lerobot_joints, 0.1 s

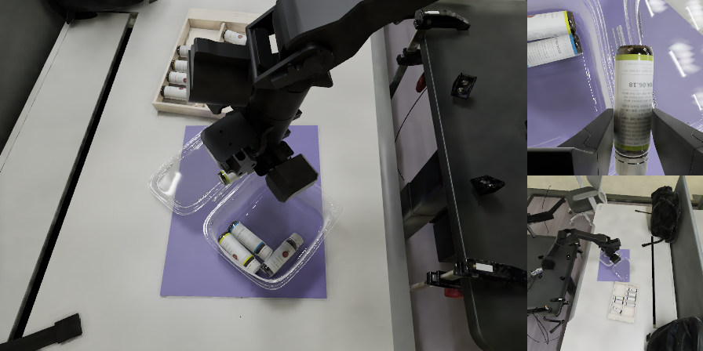R joints 11 128 101 -46 0 -30, 489 92 114, 29 6 -96, 63 -76 14, 22. Camera 437 349 577, 5 -45 -89, -100 -7 -2
{"j1.pos": 10.7, "j2.pos": 128.2, "j3.pos": 100.7, "j4.pos": -45.6, "j5.pos": -0.2, "j6.pos": -29.8, "grip.pos": 26}

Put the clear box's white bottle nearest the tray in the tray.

{"j1.pos": 9.9, "j2.pos": 129.0, "j3.pos": 102.0, "j4.pos": -46.0, "j5.pos": -0.1, "j6.pos": -29.0, "grip.pos": 20}
